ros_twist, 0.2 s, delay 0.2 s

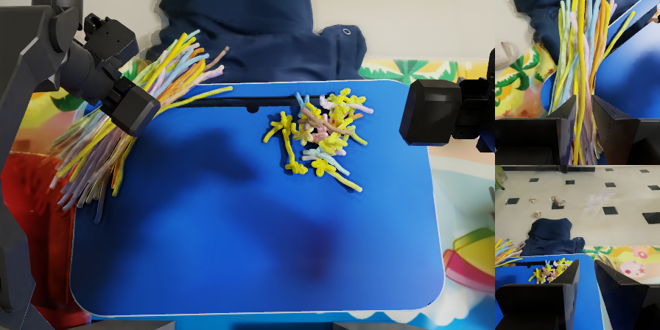R 352 -235 283, 76 0 -65, -1 -100 -2, 19. L 426 215 91, 17 -14 -98, -61 -79 1, 18. Camera 140 6 716, 27 1 -96, 1 -100 -1

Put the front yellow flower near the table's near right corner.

right_twist: {linear: {x: 0.000, y: 0.000, z: 0.000}, angular: {x: 0.00, y: 0.00, z: 0.00}}
right_gripper: {position: 0.020}
left_twist: {linear: {x: 0.000, y: 0.001, z: 0.018}, angular: {x: 0.00, y: 0.00, z: 0.00}}
left_gripper: {position: 0.019}
